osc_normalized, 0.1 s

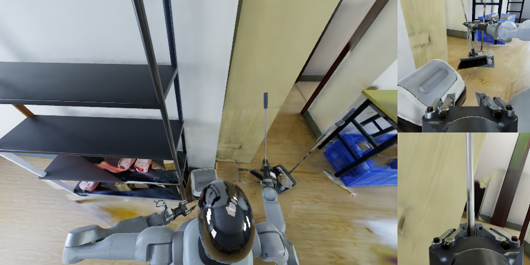R 584 -506 388, 98 -20 4, -20 -93 30, 12. L 261 88 364, 46 -79 -41, -86 -50 0, 38. Camera -49 64 1491, 65 -2 -76, -3 -100 -1

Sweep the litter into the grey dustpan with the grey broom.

[0.029, 0.091, 0.004, 0.012, 0.022, 0.080, 1.00, 0.000, 0.000, 0.000, 0.000, 0.000, 0.000, 0.20]
